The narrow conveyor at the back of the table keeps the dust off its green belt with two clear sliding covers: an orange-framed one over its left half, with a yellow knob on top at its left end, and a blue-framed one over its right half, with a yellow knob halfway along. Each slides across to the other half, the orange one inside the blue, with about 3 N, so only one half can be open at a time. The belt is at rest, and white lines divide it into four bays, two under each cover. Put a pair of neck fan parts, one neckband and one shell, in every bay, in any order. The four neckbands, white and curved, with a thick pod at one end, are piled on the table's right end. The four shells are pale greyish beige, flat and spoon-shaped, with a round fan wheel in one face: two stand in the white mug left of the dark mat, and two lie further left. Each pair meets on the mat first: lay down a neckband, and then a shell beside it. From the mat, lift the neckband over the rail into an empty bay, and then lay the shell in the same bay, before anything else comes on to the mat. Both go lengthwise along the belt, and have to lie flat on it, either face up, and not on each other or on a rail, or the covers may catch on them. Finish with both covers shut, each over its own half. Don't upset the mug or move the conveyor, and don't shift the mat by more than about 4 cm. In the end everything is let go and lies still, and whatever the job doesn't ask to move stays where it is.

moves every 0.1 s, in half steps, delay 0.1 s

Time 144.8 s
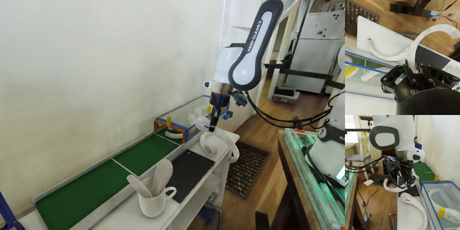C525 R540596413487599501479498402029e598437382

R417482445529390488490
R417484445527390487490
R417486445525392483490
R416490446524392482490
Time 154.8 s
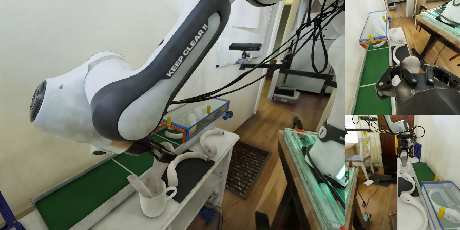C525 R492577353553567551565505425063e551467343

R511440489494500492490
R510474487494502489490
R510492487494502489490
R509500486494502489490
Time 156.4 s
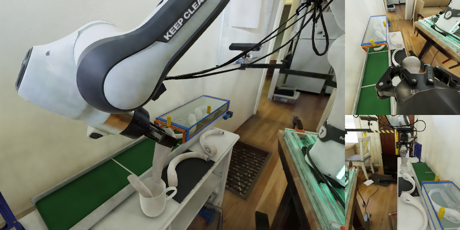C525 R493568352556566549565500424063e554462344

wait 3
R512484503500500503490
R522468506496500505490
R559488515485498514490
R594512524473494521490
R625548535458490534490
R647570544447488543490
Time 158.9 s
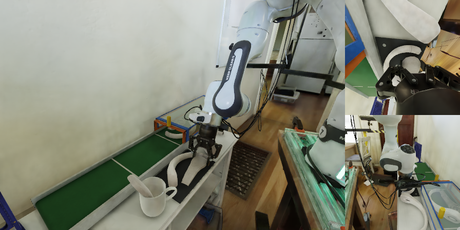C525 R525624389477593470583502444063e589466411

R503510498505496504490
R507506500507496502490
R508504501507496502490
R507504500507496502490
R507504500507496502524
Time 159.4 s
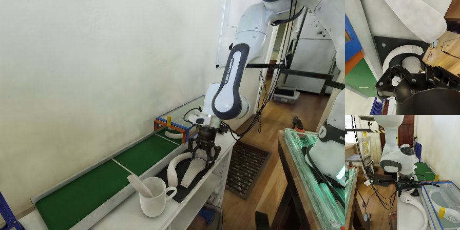C525 R525626388477592470583502444063e588468412

R507504500507496502524
R507504500507496502524
R508504497504496502517
R506502495503498500507
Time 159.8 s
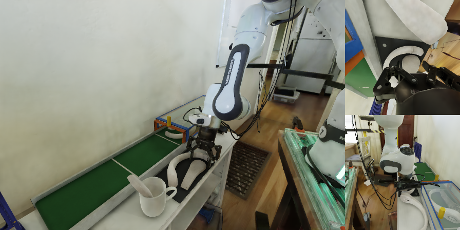C525 R525626389477593471584504445084e587468411

R505500496
hold
hold
hold
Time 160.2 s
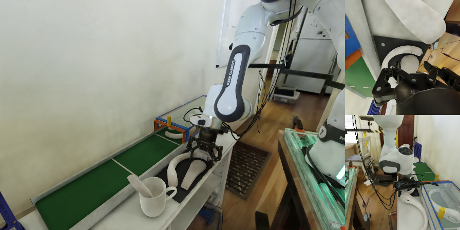C525 R526626388477593472584505446087e587468411

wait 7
R507484500
R515470496
R518442504499510496500
R519418511498518491500
R509412526500548477500
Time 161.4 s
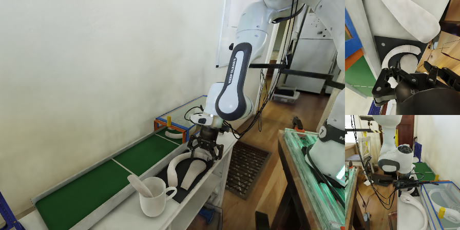C525 R526623389476593473583505444087e587465409

R505418536499574463500
R495428536502594456500
R486436531505604454500
R483440528510610457460
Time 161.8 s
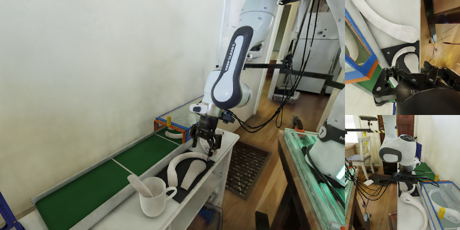C525 R527614395483597481556494418087e586453397

R485444527512612460460
R492450529513606467460
R497458532512598473465
R500482533508574481475
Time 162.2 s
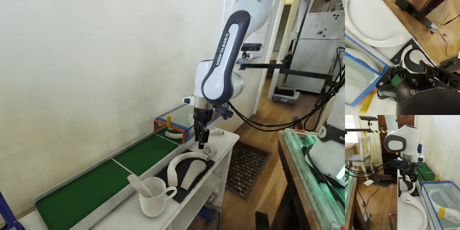C525 R525605401496600497498497400052e577445376

R500506533505554486486
R509532521500532490500
R514554512498518491500
R512552503497510492500
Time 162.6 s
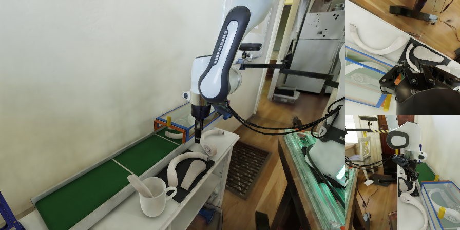C525 R525604405499600501477501403038e575444370

R504544499496506495500
R497530502
R494522502
R493518500
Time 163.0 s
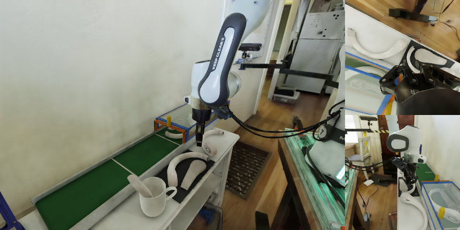C525 R527608405501600500475501403038e572446371

R493518500
R494516499
R496514498
R499508498
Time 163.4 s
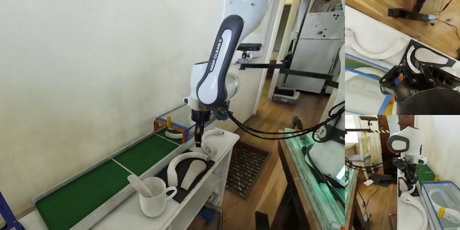C525 R526609405501600500473500404038e571447371

hold
hold
R502496503
R502496503
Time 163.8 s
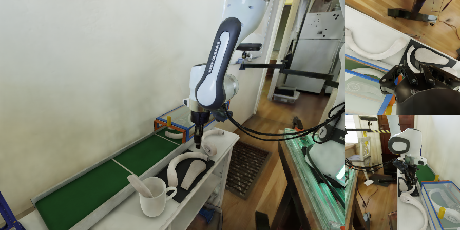C525 R526611404501600499474500404038e570448372

R501496502
R500496500
R500496497
R500496497
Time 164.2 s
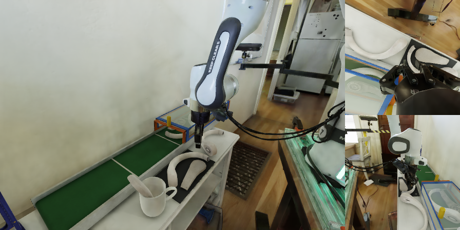C525 R526611405501600499474500403038e570449372

R500496497
R502496499
R502496499
R497522502
R495550506503502500500
R495570506
R498588507
R498588507
R495580506
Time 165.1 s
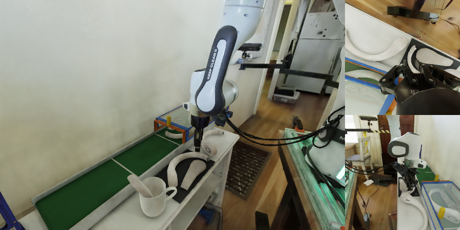C525 R526617405500600500473500404038e567453374

R496558505
R498538504
R498524501
R500514500
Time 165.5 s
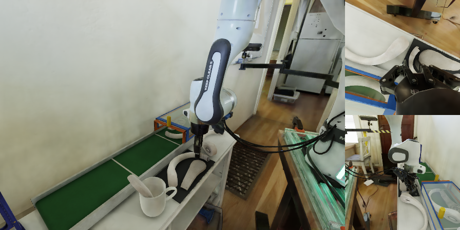C525 R526624405501600501473501404038e563458377

R500512500
R500512500
R503512500500500500462
R503512500500500500462
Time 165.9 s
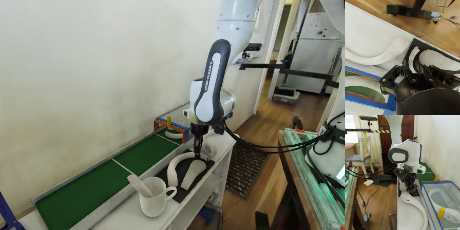C525 R526624405501600501473501404034e563459377

R503512500500500500466
R503510500500500500476
R501508502500500500484
R501508502500500500484
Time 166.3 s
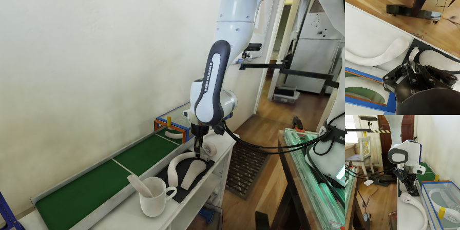C525 R526625405501600500473501404016e563458377

R508492497500500500484
R512476493
R512430493
R512386493
R512330493
R513290487
R487292480
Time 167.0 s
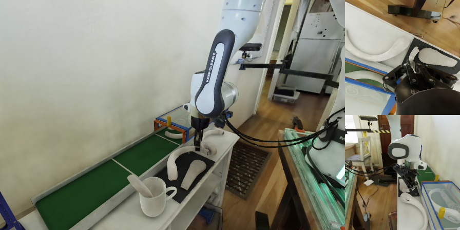C525 R525614407500600502473502404016e568452373

R463312471
R418366449498500497490
R385418435
R351460430501500494490
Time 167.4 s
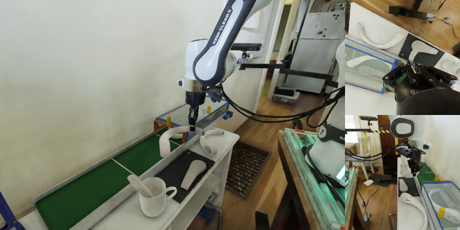C525 R516589404498600500475500403016e581438364

R328488433501498494490
R314502441502498493490
R307510449501498492490
R304512454503498490490
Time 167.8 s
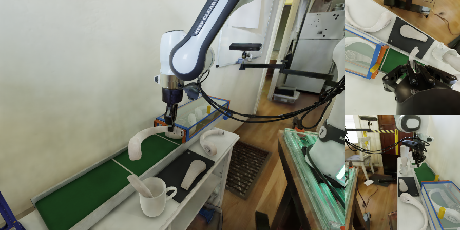C525 R491585393496600499479498402016e574442361

R300510456504498492490
R298508456505500494490
R296508454505500494490
R318528460507500492490
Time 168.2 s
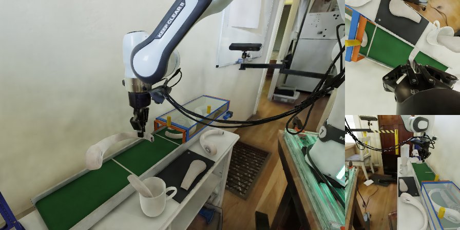C525 R459585383496600497482497402016e559458359

R339550467507502492490
R384588483508504494490
R418614495508504494490
R457608503510504493490
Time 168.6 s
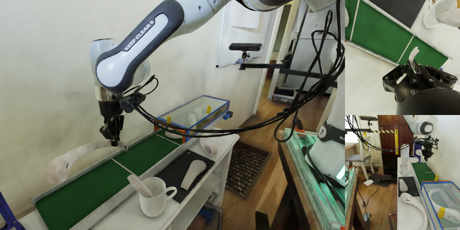C525 R442593379497600497483496402016e548473359

R480588503508504494490
R488544504508504494490
R486508505508504497490
R485486504507504500490
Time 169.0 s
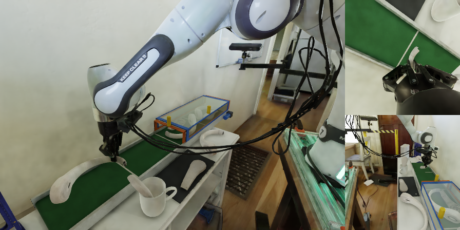C525 R440608378499600497483497402016e543487359

R488478504507504500490
R492482503508504497490
R497484502508504497490
R500488500505504496490
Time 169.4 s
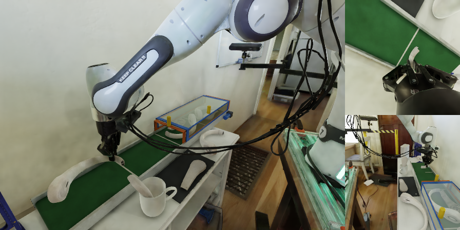C525 R438607379498600499482498402016e543488359

R502492496
R504496495
R504498495
R503500498
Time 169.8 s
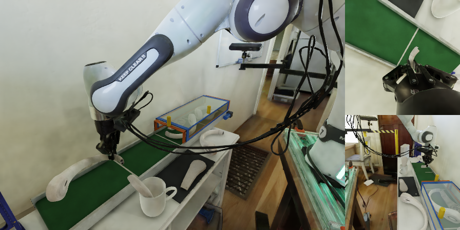C525 R438606379499600500481500402016e543488359

hold
hold
R502500503
hold
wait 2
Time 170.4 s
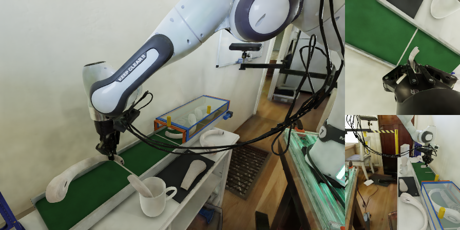C525 R438606379500600500481500402016e543488359

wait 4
R499516498502502503490
R496534498504504505490
R489546499505504506490
R480554500503504508490
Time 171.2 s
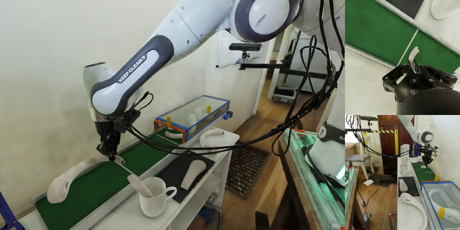C525 R439608379500600501480501402016e543488359

R480552503502502506490
R478548504502502506490
R478532504500502507490
R478520504502502509490
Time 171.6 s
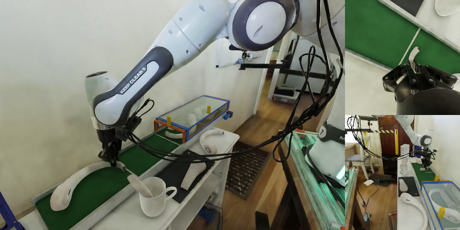C525 R439614378500600502480502402016e542492358

R481510505500502507490
R482506503500502507490
R484506505500502507490
R485506504500502507490
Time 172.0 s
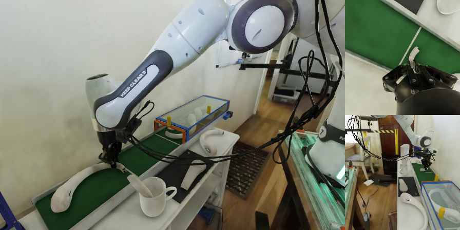C525 R439616378500600502480502402016e542493358

R485506504500502507522
R487506503501502504522
R487506503501502504522
R490506503501502504512
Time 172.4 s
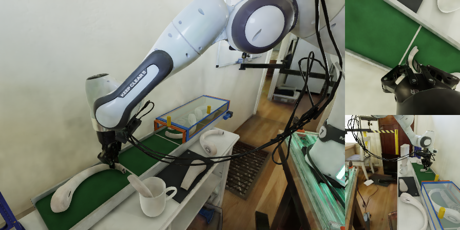C525 R438615379499600502480502402031e542493358

R492508503
R496508501
R498506501
hold
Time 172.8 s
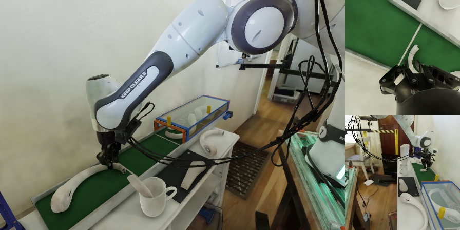C525 R437616379497600502479502402038e542494358

hold
hold
hold
hold
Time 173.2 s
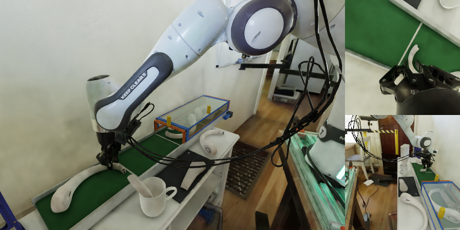C525 R437616379497600502479502402038e542494358

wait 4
R507486500
R510472500
R513448497
R516426498
R558422496499486498500
R602426492499474496500
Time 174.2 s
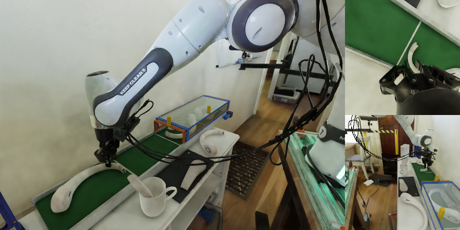C525 R435610380495600503479502402038e543489358

R648444490498456494533
R679456484498442494533
R695464479499430496529
R701468477499424496519
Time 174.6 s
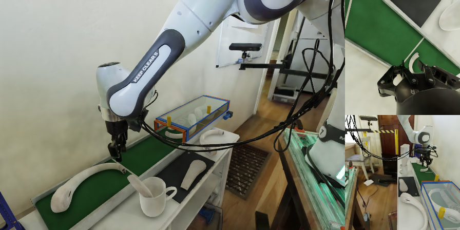C525 R448606381496600504498503400056e547476359

R702470474498420497509
R699470476498418497500
R695470479499416498500
R692470481500416500500
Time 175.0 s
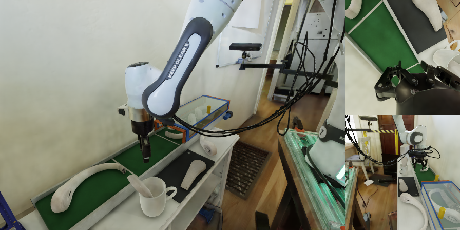C525 R472606379497600503535504407070e556461363

R692474481498420501500
R692476481498422501500
R683480483498432501500
R675482485501440502500
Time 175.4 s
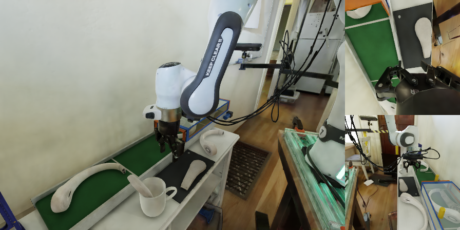C525 R495607378497600501568503427070e565451366

R642492482501456502500
R615502480500468503500
R576514487500480503500
R546524498500486503500
